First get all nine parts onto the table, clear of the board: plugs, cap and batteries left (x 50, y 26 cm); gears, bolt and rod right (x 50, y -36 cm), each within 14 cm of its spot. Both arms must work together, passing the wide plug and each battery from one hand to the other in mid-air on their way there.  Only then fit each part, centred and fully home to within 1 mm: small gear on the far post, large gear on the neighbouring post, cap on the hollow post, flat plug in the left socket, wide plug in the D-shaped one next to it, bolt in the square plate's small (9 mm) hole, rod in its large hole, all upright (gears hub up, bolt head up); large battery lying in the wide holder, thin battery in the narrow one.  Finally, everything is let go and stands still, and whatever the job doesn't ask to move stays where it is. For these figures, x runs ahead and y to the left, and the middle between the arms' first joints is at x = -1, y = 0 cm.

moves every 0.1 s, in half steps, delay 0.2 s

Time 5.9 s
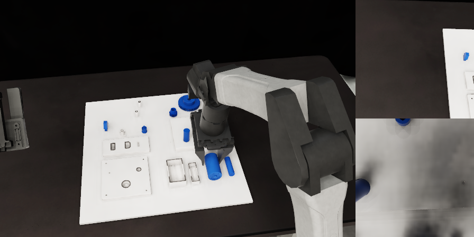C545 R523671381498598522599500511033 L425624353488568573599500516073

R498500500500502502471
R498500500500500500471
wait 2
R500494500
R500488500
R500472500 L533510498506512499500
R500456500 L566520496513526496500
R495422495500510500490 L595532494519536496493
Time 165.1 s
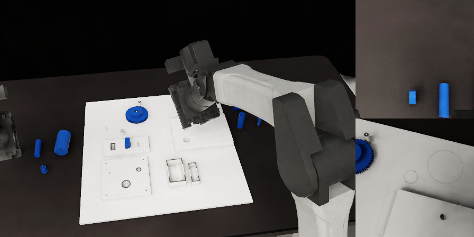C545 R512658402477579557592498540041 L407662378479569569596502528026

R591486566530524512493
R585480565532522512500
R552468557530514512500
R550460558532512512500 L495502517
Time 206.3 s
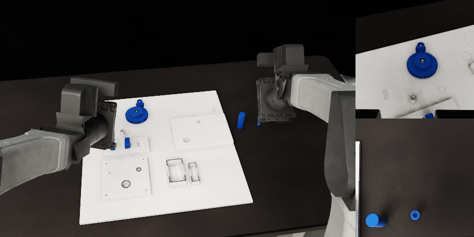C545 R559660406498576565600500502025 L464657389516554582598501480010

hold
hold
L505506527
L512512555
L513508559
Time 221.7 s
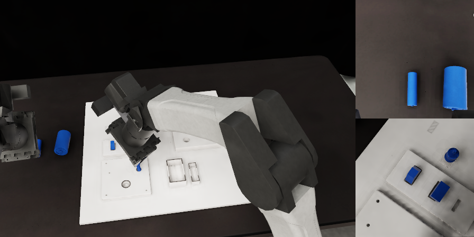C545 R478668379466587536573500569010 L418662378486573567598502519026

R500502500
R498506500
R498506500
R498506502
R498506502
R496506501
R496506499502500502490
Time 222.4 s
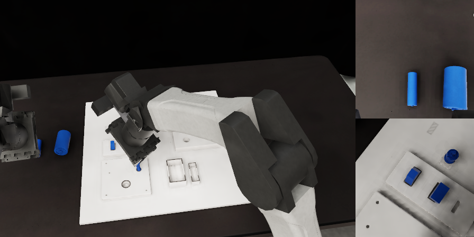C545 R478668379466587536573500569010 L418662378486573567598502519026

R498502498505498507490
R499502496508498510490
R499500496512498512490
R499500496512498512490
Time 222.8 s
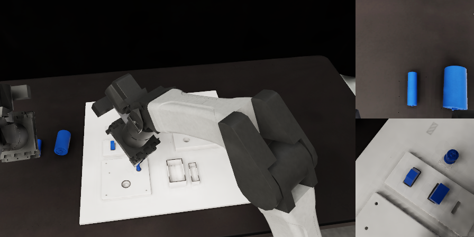C545 R478669379465586537573500569010 L418663378486573566598502519026

R501500496510498510490
R501500496510498510490
R501500496510498510490
R499498496510498510490
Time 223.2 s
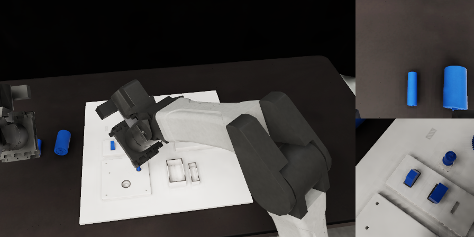C545 R478669379460581542573500569010 L418663378486573566598502519026

R501496496510498510490
R499494496509498508490
R499492496505498505490
R499492496
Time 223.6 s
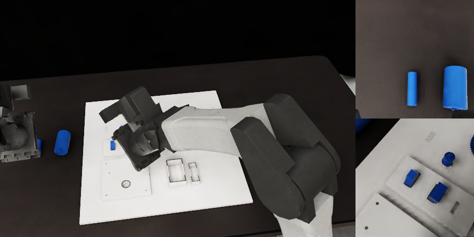C545 R478670379457578546573500569010 L418663378486573566598502519026

R499492496
R499490496
R499492496
R501492496
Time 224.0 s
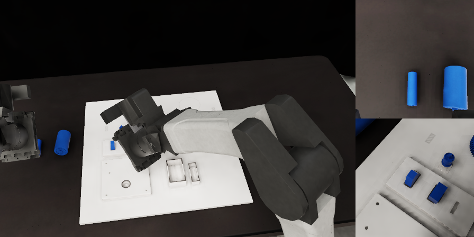C545 R478670379456576547573500568010 L418663378486573566598502519026

R499492496
R501492496
R501492496
R500492498
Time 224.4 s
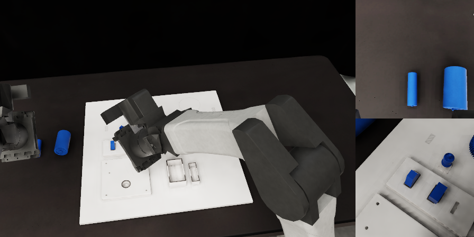C545 R478670379455576548573500568010 L418662378486573567598502519026

R500492498
R500492498
R500494498
R500494498
R502494498
R502494498
R502496500
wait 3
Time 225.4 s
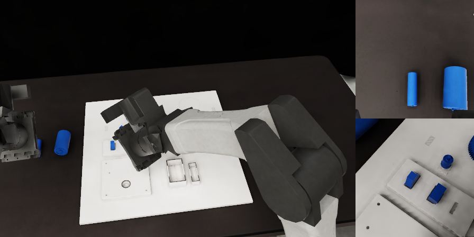C545 R478669379455575548573500569010 L418662378486573567598502519026

R500504498 L494504529
R500506498 L487510557
R500506500 L483514568500498502500
R500508500 L486526552
R500512500 L492534533
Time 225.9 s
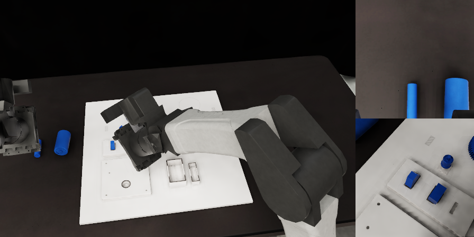C545 R478669379455575548573500569010 L417663384486573567598502519026

R500512500 L494534523
R500512500 L494526519
R500512500 L494516521
R500512500 L493508525508500501500
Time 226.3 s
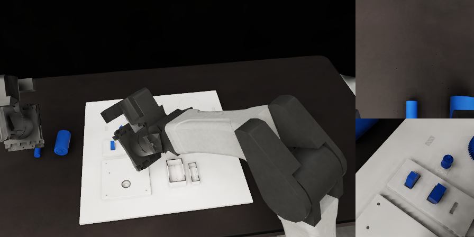C545 R478669379455575548573500569010 L416668389486575565598502519026

R500512500 L493504527508498501500
R500512500 L492506529510500502500
R500512500 L493506527510500502500
R500512500 L493506525510500502500
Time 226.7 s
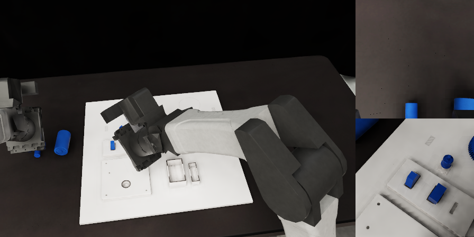C545 R478669379455575548573500569010 L416672390487576564598502519026

R500510500 L493506525508500501500
R500510500 L494500523508498501500
R500510500 L494496521507498503500
R500508500 L495492517510500502500
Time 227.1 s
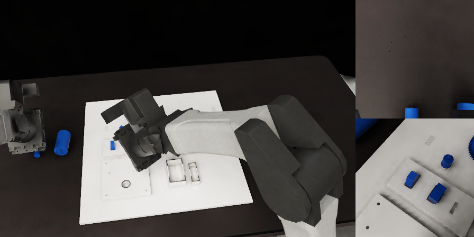C545 R478669379455575548573500569010 L415674392486576564598502519026

R500508500 L495492517510500502500
R500508500 L495492515508500501500
R500506500 L495494513508500501500
L498496512506500501500
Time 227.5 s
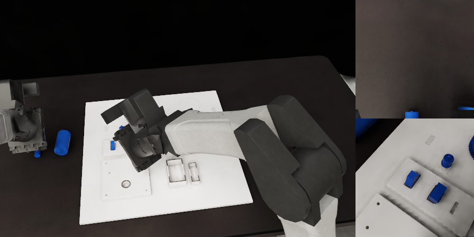C545 R478669379455575548573500569010 L415674392486576564598502519026

L498498510
hold
hold
hold
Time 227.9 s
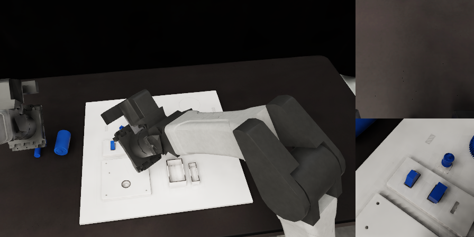C545 R478670379455575548573500569010 L415673394486573566598502519026

hold
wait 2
R500502500500500500516 L500500498500500500474
R502500502500500500516 L500500500500500500474
R502500502500500500516 L500500500500500500488
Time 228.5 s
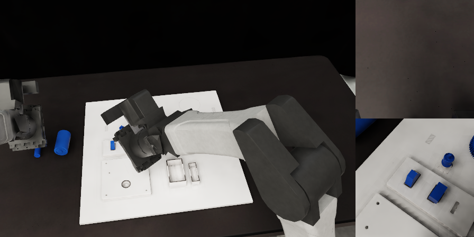C545 R478670379455575548573500569010 L415674394486573567598502519019

R500494502 L500500500500500500489
R502480498 L500500500500500500489
R505468493 L500500500500500500489
R510454488
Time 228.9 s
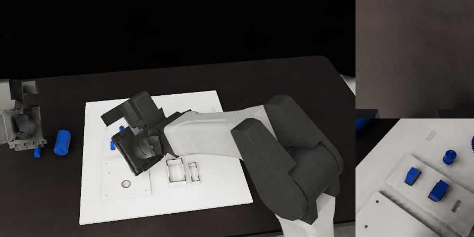C545 R478671379455576547573500569027 L414674394486573567598502519011

R516438483
R528430471 L500496500
R533422466 L500492500
R531422467505500505500 L500488500
R520434479505500505500 L500488500
R526436472505500505500 L500472500
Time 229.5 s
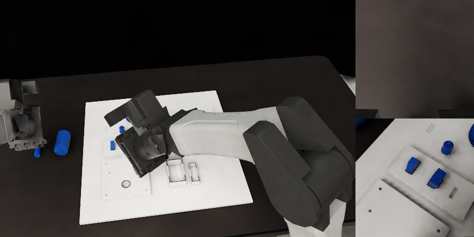C545 R482667375457578546573500569027 L414674394486573567598502519011

R536436462 L500458498
R533440466 L501460496
R518442481505500505500 L502470490
R505452495507500505500 L503478486
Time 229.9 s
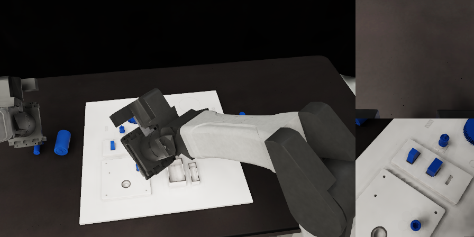C545 R486664370457578545573500569027 L414672396486572567598502519011

R503464496505500505500 L503480486
R505464497505500505500 L503478486
R505464497505500505500 L502478488
R503466496505500505500 L503476493
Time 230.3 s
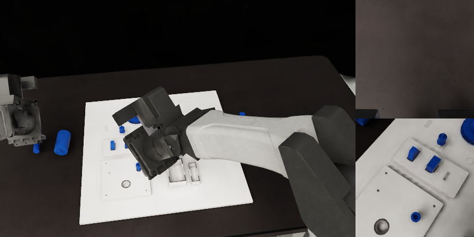C545 R487661369457577546573500569027 L414671396486573567598502519011

R500474498 L501472496
R500488500 L500472502
L499478504
R502506498 L499490504
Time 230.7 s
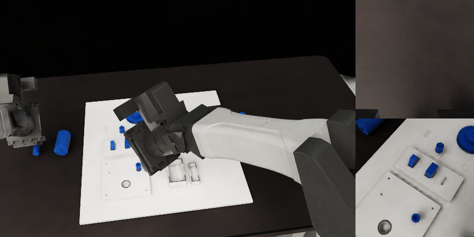C545 R487656369455575548573500569027 L415670394486575565598502519011

R500504500
L500508500
R500504500 L500508500
L500508500
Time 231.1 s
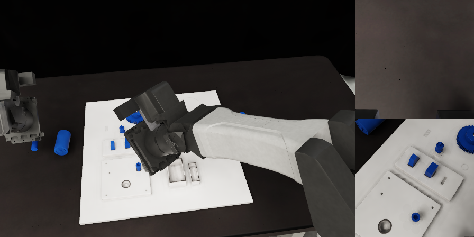C545 R487656369455575548573500569027 L414667394486573567598502519011

L500508500
L500508500
L500508500
L502508500
L500508500
L500508500
R540502526500512498500 L522472494496500499490
R580502552500526500500 L541436487
R614500573500536500500 L581436473494502499490
R627494581502540500500 L617442461494502499490
R620482576506536503500 L642458450494502499490
R613478570506534503500 L646486436490498498490
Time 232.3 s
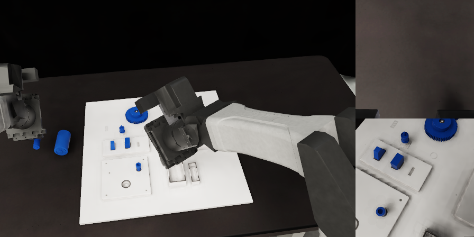C545 R500659376463577552581500558027 L419663393487574565598502518011

R613478570506534503500 L635510422484494497490
R616478573506534501500 L624522418482492499490
R616478577506536501504 L619518421482490501490
R615476583506536501500 L619508423485490501490
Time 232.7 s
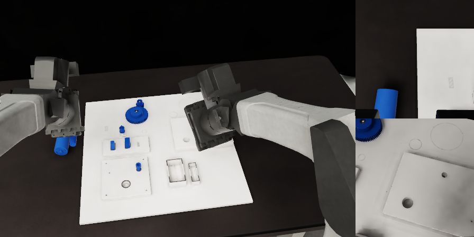C545 R521659387475577558592500539027 L444657388491575566599500513011

R597480579506530501500 L620502425487490502490
R583488569504526501500 L617498429490490500490
R560494550502520500500 L615492432492490500490
R545494541502514500500 L616488439494490501490
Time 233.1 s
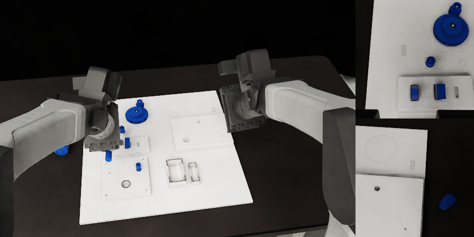C545 R539657398487576564598500521030 L466660378493579560599501511011

R531492532502510500500 L620486446494490501490
R521492526502508500500 L622496446492490500490
R512492523502506500500 L619514443487490504490
R508494520 L612528436484490507490
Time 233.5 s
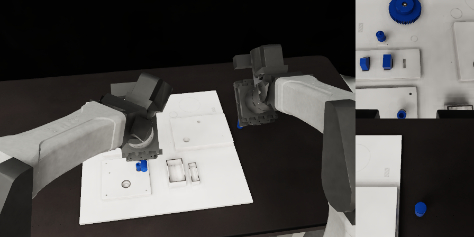C545 R546657402491576565599500514030 L488656370495580560599499510011

R507494518 L593530440484490507490
R507494518 L578524446486490508490
R507494518 L551520459488490508490
R507494518 L535518468492490509490
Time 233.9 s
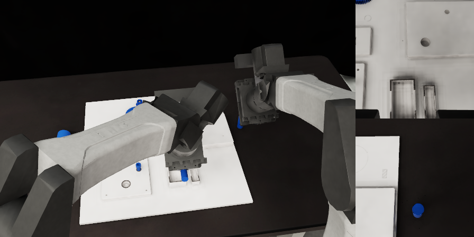C545 R547657402491576565599500514030 L508656363497583556600497509011

R507494516 L517520475492492509490
R506494509 L508522479494494509490
R503498505 L503520484494496509490
L500520488496496509490
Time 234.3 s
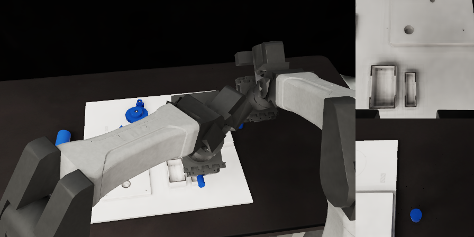C545 R547657404491575565599500513030 L515655359496584554599497512011

L502518488497498507490
L502520488497498507490
L502518488497498507490
L502518488497498507490
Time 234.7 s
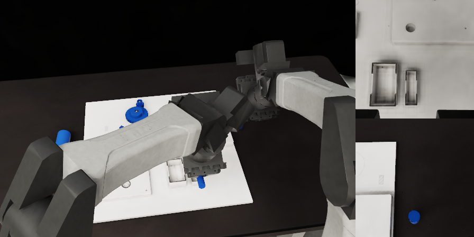C545 R548657404492575565599499513030 L515656359495584553599498513011

L502518490497500507490
L499510494
hold
L499496504
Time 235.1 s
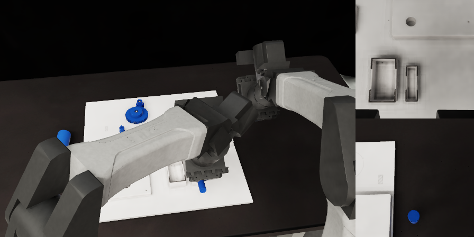C545 R548657404492575565599499512030 L516658358492585552599501513011

L501496504
hold
hold
hold
